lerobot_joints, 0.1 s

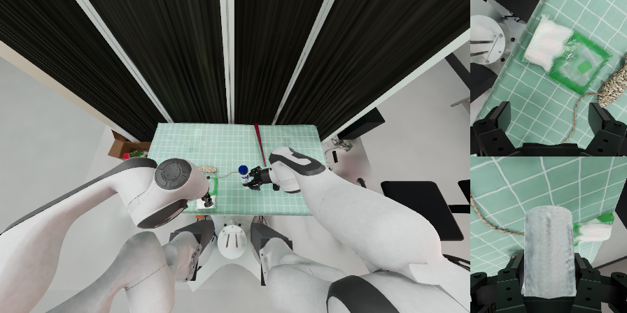R joints 2 2 4 -152 69 124 9, 357 -63 117, -11 77 -63, -94 12 31, 43. L joints -58 -52 31 -161 26 111 144, 271 123 260, -1 0 -100, 83 55 -1, 75. Camera 216 -4 860, 35 1 -94, 6 -100 1
{"right_j1.pos": 1.8, "right_j2.pos": 2.4, "right_j3.pos": 3.6, "right_j4.pos": -152.4, "right_j5.pos": 69.0, "right_j6.pos": 124.0, "right_j7.pos": 9.4, "right_grip.pos": 50, "left_j1.pos": -57.7, "left_j2.pos": -52.3, "left_j3.pos": 31.2, "left_j4.pos": -161.3, "left_j5.pos": 25.5, "left_j6.pos": 111.2, "left_j7.pos": 144.4, "left_grip.pos": 88}

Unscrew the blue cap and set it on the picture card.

{"right_j1.pos": 2.4, "right_j2.pos": 3.9, "right_j3.pos": 4.6, "right_j4.pos": -155.6, "right_j5.pos": 75.9, "right_j6.pos": 119.8, "right_j7.pos": -9.6, "right_grip.pos": 3, "left_j1.pos": -60.6, "left_j2.pos": -49.7, "left_j3.pos": 31.4, "left_j4.pos": -160.3, "left_j5.pos": 25.1, "left_j6.pos": 112.8, "left_j7.pos": 142.2, "left_grip.pos": 88}
